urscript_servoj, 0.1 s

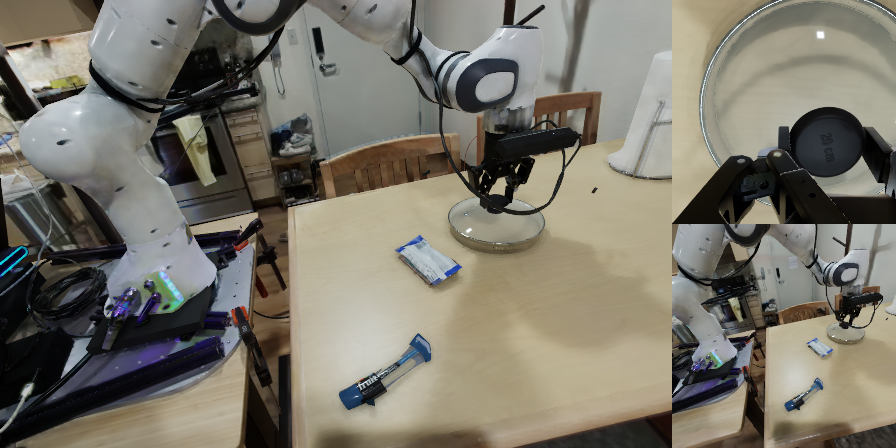R joints -5 49 8 -83 -8 131 -84, 716 9 78, -1 0 -100, -100 0 1, 55. Camera 304 -588 494, 6 84 -54, 97 -17 -16
servoj([-0.0929, 0.8524, 0.1357, -1.4519, -0.1325, 2.2878, -1.4638])
rq_move(96)

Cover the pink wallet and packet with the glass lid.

servoj([-0.0966, 0.7969, 0.1413, -1.4453, -0.1268, 2.2343, -1.4678])
rq_move(213)
